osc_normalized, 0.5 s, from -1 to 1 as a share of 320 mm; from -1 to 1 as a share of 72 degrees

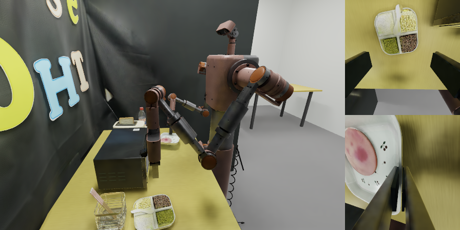R 325 -212 65, 10 39 -92, -27 -87 -40, 4. L 447 419 222, -1 2 -100, 0 -100 -2, 78. Camera 438 981 652, -10 -93 -34, -99 11 0

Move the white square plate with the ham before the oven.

[0.120, 0.125, 0.268, 0.007, -0.008, 0.209, 1.00, 0.000, 0.000, 0.000, 0.000, 0.000, 0.000, -1.00]
